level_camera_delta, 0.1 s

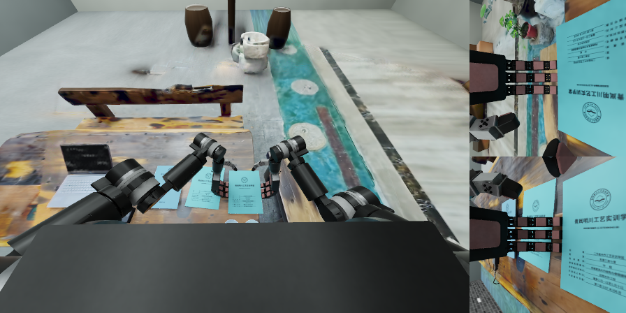R 112 826 404, -25 62 75, -20 72 -66, 117, tips -37 85 167, 74 206 222, 72 234 198, 69 254 166. L -5 827 405, 28 56 78, -18 -77 62, 117, tips -32 -92 164, 58 -216 209, 53 -238 181, 50 -260 152. Base. Camera 963, 0 84 55, 100 0 0

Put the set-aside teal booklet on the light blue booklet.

R494499500500500500499t500500500i504499499m504500499r505500499 L500500500500500500500t500500500r500500500 B500500500
